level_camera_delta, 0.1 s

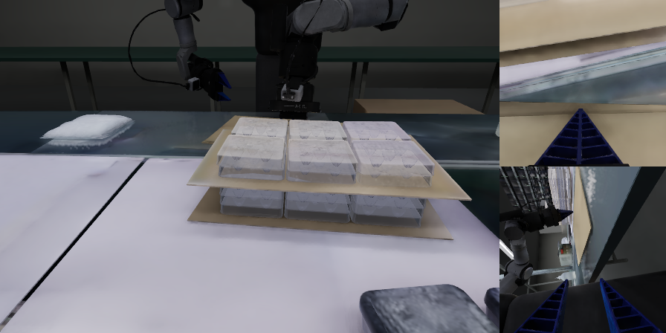R -79 247 1168, 50 18 -85, -8 98 16, 45. L 100 280 727, -8 95 -30, -97 0 26, 1. Camera 298, 0 42 91, 100 1 0

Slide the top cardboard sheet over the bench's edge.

R500500500500500500499 L500503500500500500501
